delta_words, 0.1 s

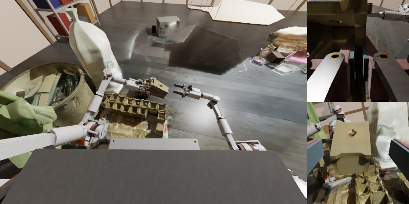R 150 553 498, -96 -11 24, 21 22 95, 77. L -1 555 478, 96 23 -15, -10 -22 -97, 7. Base. Camera 1046, 0 83 56, 100 0 0

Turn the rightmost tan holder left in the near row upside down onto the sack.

R left 1 up 20 near 2 cw 1 tipleft 8 open 1 L right 2 up 32 away 7 tipnear 3 ccw 1 tipright 9 close 7
